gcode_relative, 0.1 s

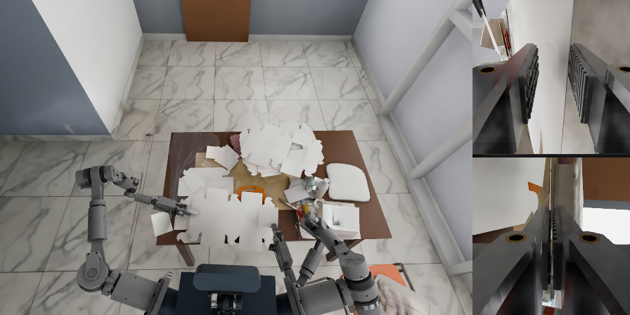R 325 -207 91, 95 20 -23, 22 4 97, 1. L 394 197 53, -9 -92 -39, 3 39 -92, 21. Camera -115 -5 1318, 56 0 -83, 3 -100 3

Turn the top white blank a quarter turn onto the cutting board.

T1 G91 G1 X0.0 Y0.0 Z0.0 A0.0 B0.0 C0.0 S0.0
T2 G91 G1 X-0.6 Y-0.2 Z-4.3 A3.4 B-0.4 C0.1 S29.1
